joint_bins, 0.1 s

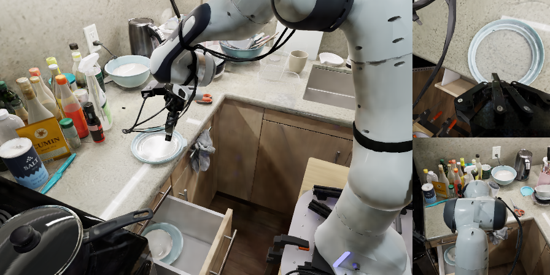R joints -19 25 2 -116 31 138 120, 591 -123 58, 12 33 -94, 35 -90 -26, 0. Camera 167 482 674, 32 -69 -65, -91 -42 0

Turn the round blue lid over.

128 128 128 128 128 128 128 1
